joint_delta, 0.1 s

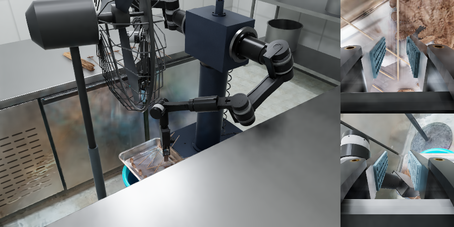R joints -9 29 -120 82 33 52, 416 -29 741, 40 68 -61, 30 -73 -62, 28. L joints 31 92 -51 114 -72 -34, 364 69 400, -3 0 -100, 38 93 -1, 28. Camera 1024 1099 1522, -46 -69 -56, -83 56 0

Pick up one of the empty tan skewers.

R500496500504499494501 L507500494520502492501
